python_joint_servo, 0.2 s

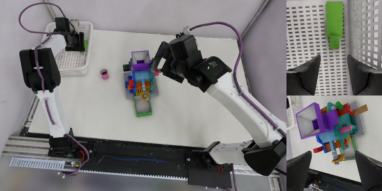R joints 41 79 83 -46 11 51, 289 -61 272, 68 33 -66, -5 -87 -49, 85. L joints 10 128 100 -22 4 6, 551 394 56, 65 4 -76, 6 -100 0, 51. Camera -122 -14 829, 46 2 -89, 7 -100 1
right.servo_j([0.723, 1.378, 1.443, -0.805, 0.193, 0.886])
right.gripper.move(0.085)
left.servo_j([0.173, 2.240, 1.738, -0.379, 0.070, 0.102])
left.gripper.move(0.051)

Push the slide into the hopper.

right.servo_j([0.723, 1.378, 1.443, -0.806, 0.193, 0.886])
left.servo_j([0.168, 2.303, 1.792, -0.374, 0.061, 0.101])
left.gripper.move(0.041)
